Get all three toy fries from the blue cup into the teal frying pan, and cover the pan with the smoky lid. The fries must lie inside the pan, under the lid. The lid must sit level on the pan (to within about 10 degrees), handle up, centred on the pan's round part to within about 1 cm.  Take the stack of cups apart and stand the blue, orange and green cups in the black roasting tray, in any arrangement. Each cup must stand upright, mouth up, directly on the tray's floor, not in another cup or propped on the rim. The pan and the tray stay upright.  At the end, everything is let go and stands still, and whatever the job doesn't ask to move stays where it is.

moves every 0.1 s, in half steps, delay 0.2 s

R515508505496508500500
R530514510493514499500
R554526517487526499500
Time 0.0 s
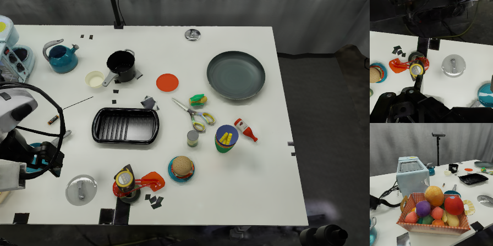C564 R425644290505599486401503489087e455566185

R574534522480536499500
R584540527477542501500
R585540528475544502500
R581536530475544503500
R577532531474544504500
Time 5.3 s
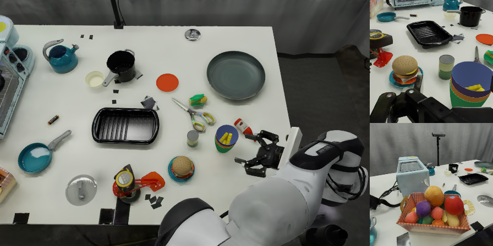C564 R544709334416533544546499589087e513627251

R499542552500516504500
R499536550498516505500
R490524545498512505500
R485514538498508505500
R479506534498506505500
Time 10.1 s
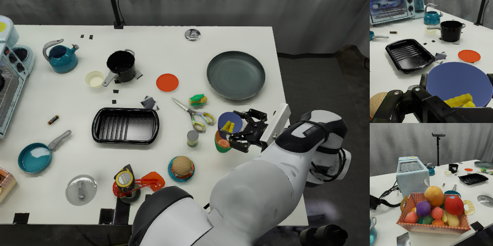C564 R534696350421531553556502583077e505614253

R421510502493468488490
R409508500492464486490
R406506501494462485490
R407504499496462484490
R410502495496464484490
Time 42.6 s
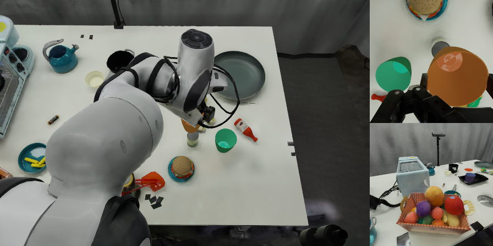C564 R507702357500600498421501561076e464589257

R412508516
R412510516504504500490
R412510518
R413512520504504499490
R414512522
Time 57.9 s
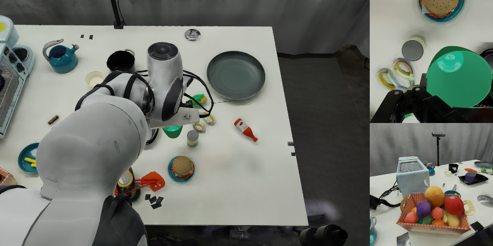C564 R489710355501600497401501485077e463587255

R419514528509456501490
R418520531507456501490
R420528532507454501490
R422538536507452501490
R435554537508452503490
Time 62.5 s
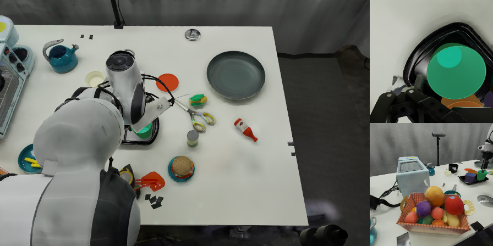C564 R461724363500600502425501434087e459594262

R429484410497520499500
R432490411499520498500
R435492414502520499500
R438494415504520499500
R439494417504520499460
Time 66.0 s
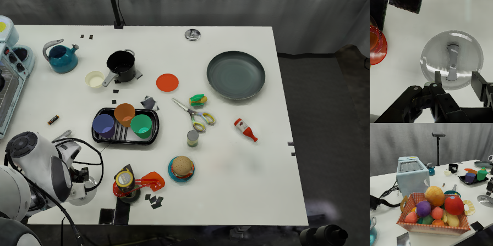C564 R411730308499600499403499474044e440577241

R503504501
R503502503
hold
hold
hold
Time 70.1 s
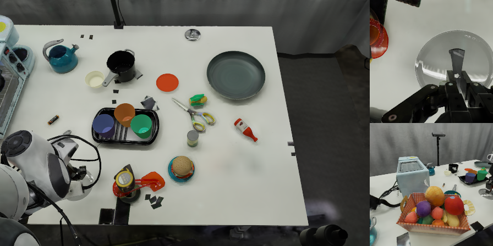C564 R410729310501600501403502474013e440577241

R503482481
R504484488
R501488493
R501494497
hold
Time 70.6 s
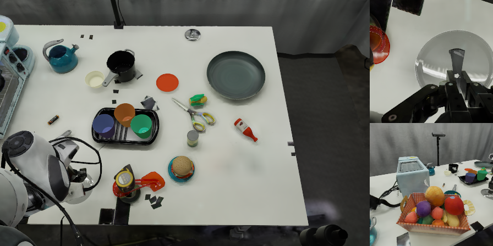C564 R411728307500600499404500473013e441575239

R499504503
R499506503
R499506503
R499506503
R499506503
R499506503
R499506503
R499504503
R498504505
R498502505
R498502505
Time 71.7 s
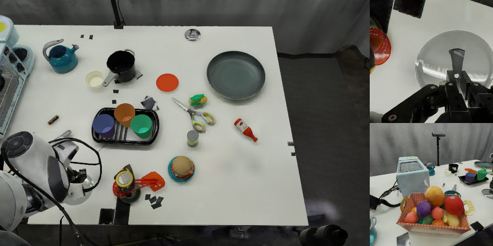C564 R411727306500600498404500473013e441575238

R498500505
R498500505
R498500505
hold
hold
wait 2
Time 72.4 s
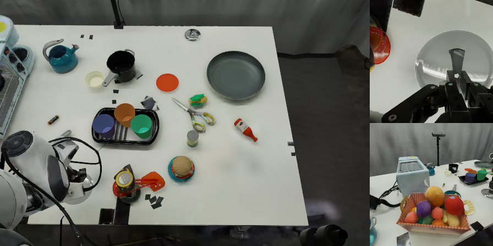C564 R411727307500600498404500473013e441575238

R487498510
R473496517
R452496530
R434496539
R423496544499500498490
R419496545
R422496547
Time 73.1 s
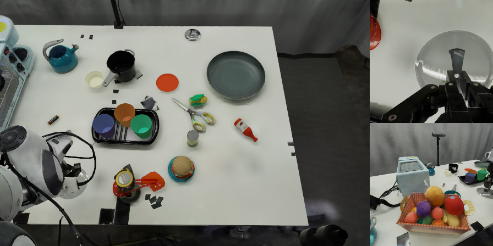C564 R405726312499600500404499472013e439577240

R424496548499500496490
R427496549
R427496549
R428498551
R426500551500500494490
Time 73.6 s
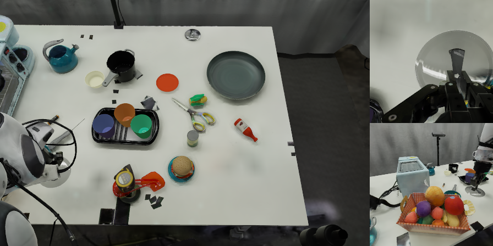C564 R390725321497600501404498471013e434581245

R425502554
R424504552
R427510553500498494490
R431514554
R449512540
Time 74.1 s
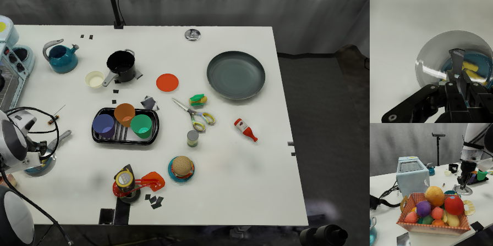C564 R375724330497600502404498471013e429587251

R460520535
R467524530
R472524526500500496490
R480518519
R487518512500500494490
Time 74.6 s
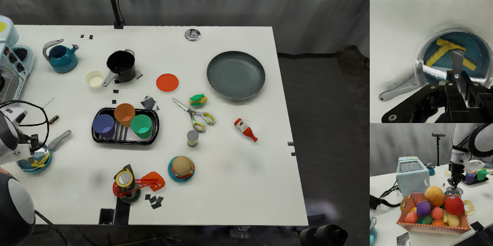C564 R366728337497600502405497470013e424595257

R494516507500500494490
R497516503500500494490
R498510501501500493490
R500508500501500493490
R500508500501500493490
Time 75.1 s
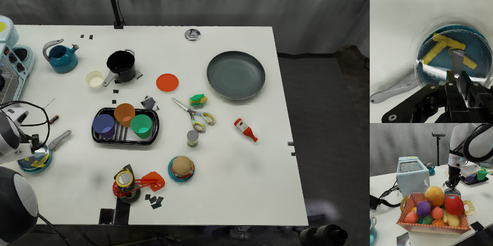C564 R364733338497600501405497470013e423599259

R500510500501500493490
R500512500501500493490
R499508503501500493490
R500502504502500495490
R499502503502500495490
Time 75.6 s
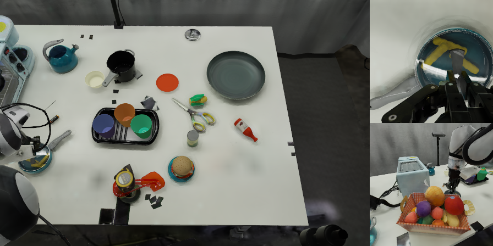C564 R364735338497600500405497470013e422600260

R501502502502500495490
R501502502502500495490
R501502502502500495537
R501500502502500495537
R501500502500500496536
R501498502500500496527
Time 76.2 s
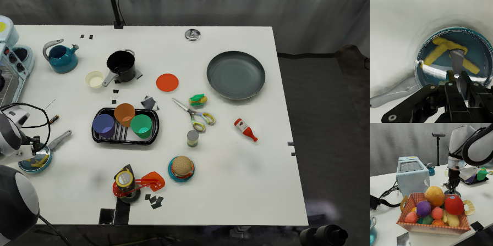C564 R364735338498600501405498470018e422601260

R503478501499500498518
R504458500499500498509
R504426499
R506396493
R506372489
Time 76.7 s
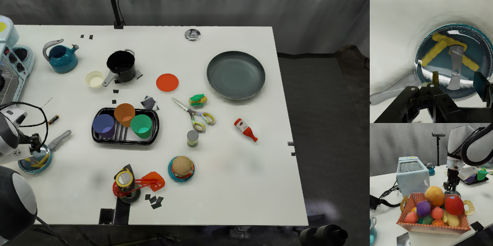C564 R364734339500600501405500470050e421600260

R505362485
R504396479
R503438475
R502474473495500504500
R501496471493500505500
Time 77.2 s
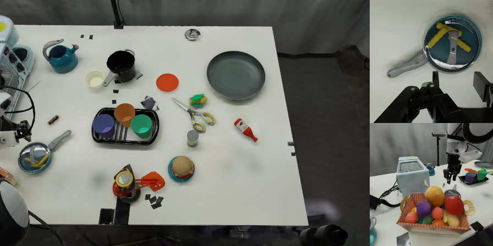C564 R364715342502600503405503470050e423593254

R501500471493500505500
R500496474493500505500
R501492480
R504490488
R504490494
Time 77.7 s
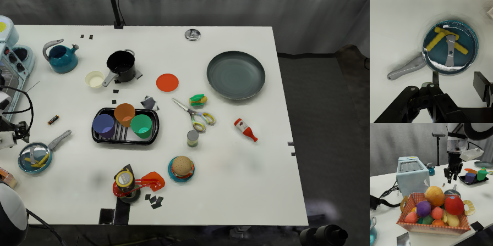C564 R364714339501600501404502471050e424591253

R505492496
R501498497
hold
hold
hold
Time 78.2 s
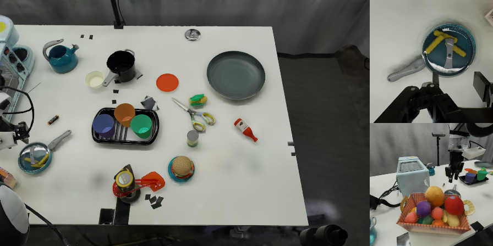C564 R365713338500600501405500470050e425590252

hold
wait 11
R500500504
R500500504
hold
hold
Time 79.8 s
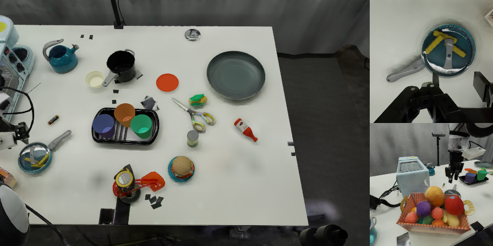C564 R364713338500600500405500470050e425590253

done
